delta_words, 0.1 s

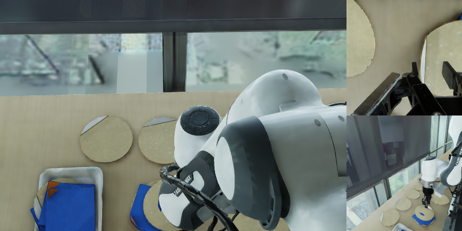R 44 1173 515, -1 100 -1, -100 -1 -2, 40. Camera 1211, 0 85 53, 100 0 0

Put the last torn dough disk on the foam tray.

R down 9 away 2 tipaway 1 open 1
